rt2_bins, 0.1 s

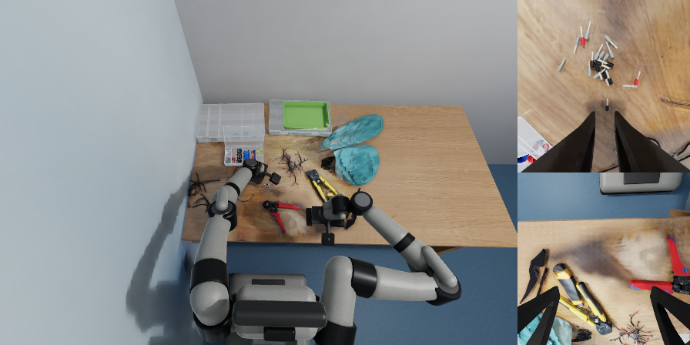R 311 -194 177, 0 -3 -100, 3 100 -3, 89. L 557 65 33, 1 -1 -100, -92 39 -1, 19. Camera 12 34 1179, 46 2 -89, 2 -100 -1

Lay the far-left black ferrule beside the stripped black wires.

0 128 128 128 128 128 128 2 128 128 127 128 128 129 200
